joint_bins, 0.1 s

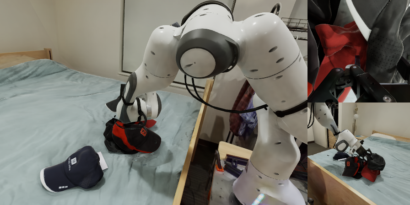R joints 34 48 -39 -123 56 196 102, 632 -232 142, 48 -58 -66, 33 -58 74, 60. Camera 197 531 565, 35 -84 -41, -90 -42 9

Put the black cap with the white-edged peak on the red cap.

129 128 127 128 128 127 128 74
